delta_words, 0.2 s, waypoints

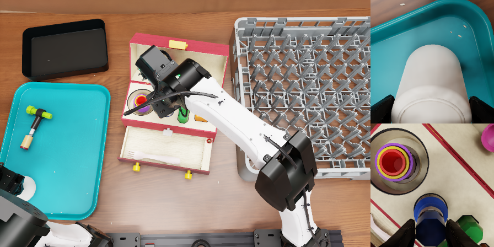R -47 752 328, -19 95 26, 81 0 59, 24. L -460 827 118, -2 100 -8, -92 2 40, 62. Camera 907, 1 94 33, 100 -1 0

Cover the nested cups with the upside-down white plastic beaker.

R down 6 tipnear 1 tipright 1 open 18 L up 70 away 10 tipaway 1 close 4
